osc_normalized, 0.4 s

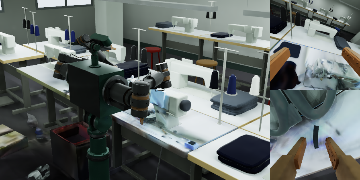R 389 39 13, 0 -1 -100, -47 -88 1, 27. L 414 412 451, 94 -2 -34, 9 -95 30, 72. Camera -1000 -1555 982, 61 72 -33, 77 -64 0

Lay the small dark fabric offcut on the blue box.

[-0.001, 0.004, 0.003, -0.003, 0.004, -0.006, 0.98, 0.000, 0.000, 0.000, 0.000, 0.000, 0.000, -1.00]
